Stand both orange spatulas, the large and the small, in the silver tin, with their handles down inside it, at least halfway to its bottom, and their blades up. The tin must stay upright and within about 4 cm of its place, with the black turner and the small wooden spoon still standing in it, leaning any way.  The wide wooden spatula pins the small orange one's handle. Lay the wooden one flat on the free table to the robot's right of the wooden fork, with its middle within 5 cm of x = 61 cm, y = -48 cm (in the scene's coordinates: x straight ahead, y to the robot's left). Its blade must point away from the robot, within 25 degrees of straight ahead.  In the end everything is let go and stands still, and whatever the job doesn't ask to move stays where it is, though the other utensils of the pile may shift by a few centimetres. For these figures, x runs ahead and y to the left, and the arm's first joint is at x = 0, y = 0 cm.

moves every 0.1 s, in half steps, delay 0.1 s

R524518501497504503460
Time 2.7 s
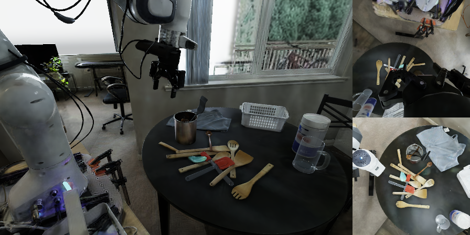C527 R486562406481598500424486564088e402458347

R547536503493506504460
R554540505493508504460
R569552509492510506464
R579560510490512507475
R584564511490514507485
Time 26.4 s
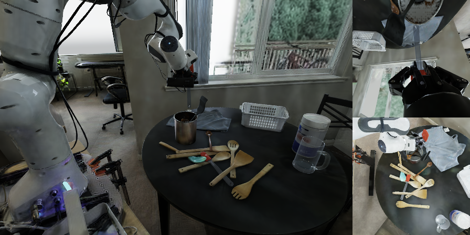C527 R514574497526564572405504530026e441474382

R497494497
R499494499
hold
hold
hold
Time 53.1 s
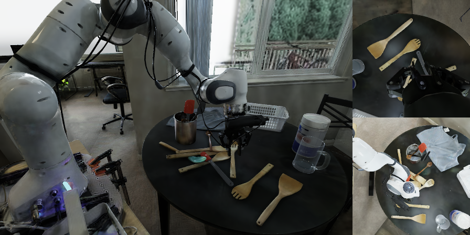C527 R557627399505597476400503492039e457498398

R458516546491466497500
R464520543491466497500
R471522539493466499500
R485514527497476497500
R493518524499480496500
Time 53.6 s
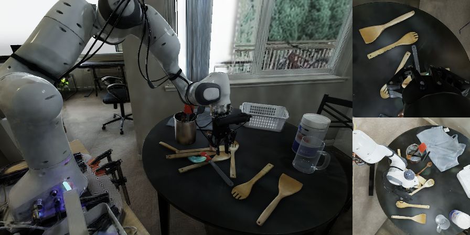C527 R548632407508595470404500473039e452498403

R500520520499482496500
R503522520499482496500
R503522520500484494500
R505520521500486494500
R506516520500488494500
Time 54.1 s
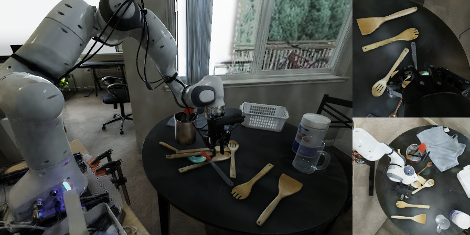C527 R544636409510594468407498464039e450499405

R506514520501488496500
R507514518501488496500
R507514518501488496500
R512510514503490494500
R513506512503492494500
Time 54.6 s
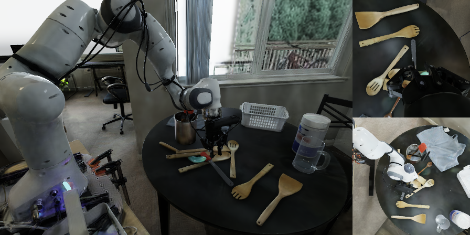C527 R543639411511594467408497460039e450501407

R514502511503494494500
R516500510503496494500
R516498510506496494500
R516498510506496494500
R513500507504496496500
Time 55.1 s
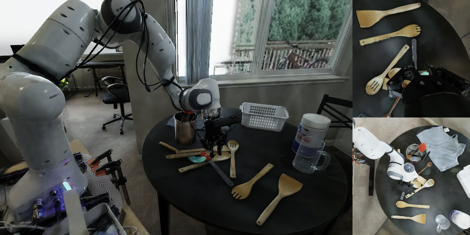C527 R543639412512594468409498458039e450501407

R507500504
R504500501
hold
hold
hold
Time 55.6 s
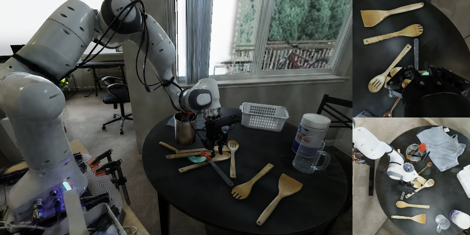C527 R544639413515594469410500457039e450502408

R495526509
R492550517
R490550519
R492558523
R498556526
R502552527
R505544527
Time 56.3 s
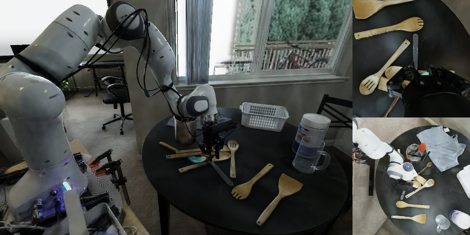C527 R541648414514594469411499455039e451506410

R506540523
R507534518
R509530517
R509528514501506499500
R509524514501506499500
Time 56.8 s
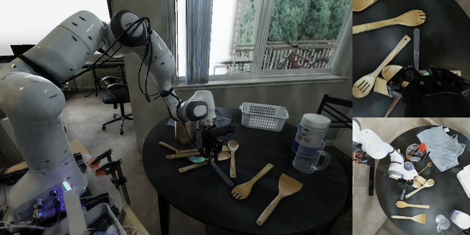C527 R541654416514594469411499455039e452511412

R509524514501506499500
R509524514
R506522514
R507518513
R507512513
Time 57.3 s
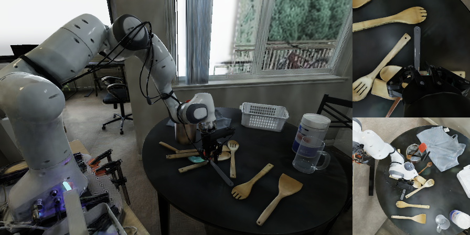C527 R541657416515594468411499455039e452514412

R507508513
R506506514
R506506514
R503506511
R503506506501502501462
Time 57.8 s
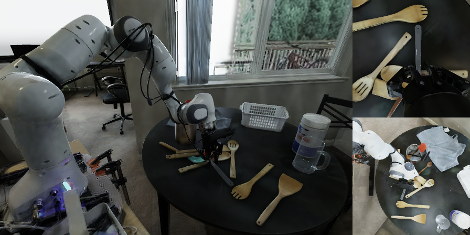C527 R542658417515594469410500456039e453514412

R500504500500502500462
R499502499499502501466
R499498499499500501476
R496498499499500501478
R496498499499500501478
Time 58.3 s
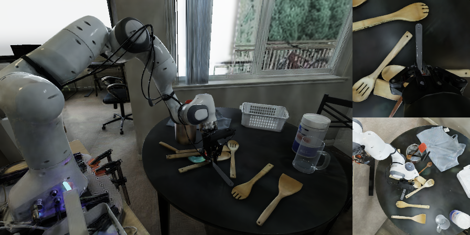C527 R542658418515594469410500457022e453515412

R496498499499500501478
R496498499
R496498499
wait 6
R497462500503500500490
R497426503506502500490
R495382509516508498490
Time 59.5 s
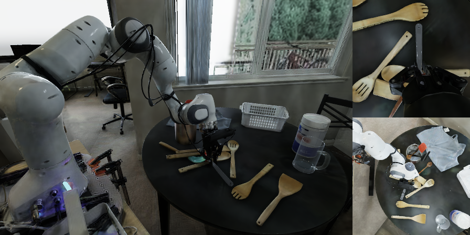C527 R542658418514594469409500458022e453514412

R490348510525512500490
R479330519533516501490
R471328525538518501490
R461336538541518501490
R456346549542518502490
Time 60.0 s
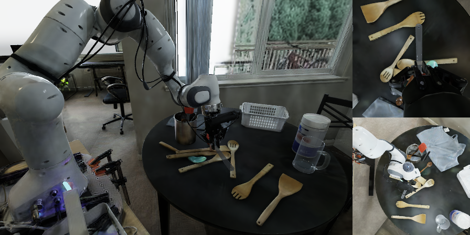C527 R544634424515597483406509467022e449497405

R449358565544518501490
R451366575544518501490
R449374584544518501490
R451382589542520499490
R451392594542522499490
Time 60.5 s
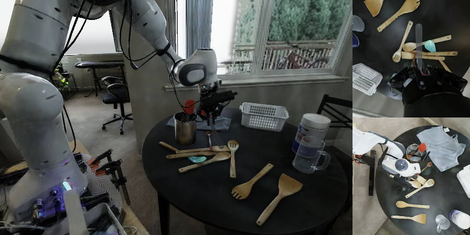C527 R538609440514599508403515482022e441480394

R454398597542524496490
R461416590538522495490
R466430578534520494490
R472442567530520492490
R484460540520516494490
